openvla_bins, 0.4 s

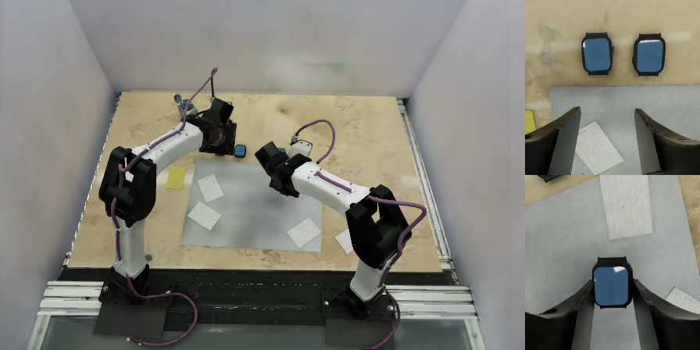R 78 32 1003, 21 -5 98, 91 36 -18, 41. L -139 -82 1065, 3 -3 100, 99 10 -3, 56. Camera 966, 2 -50 -86

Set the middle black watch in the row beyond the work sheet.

108 91 153 127 117 108 105 106 138 111 126 129 129 165
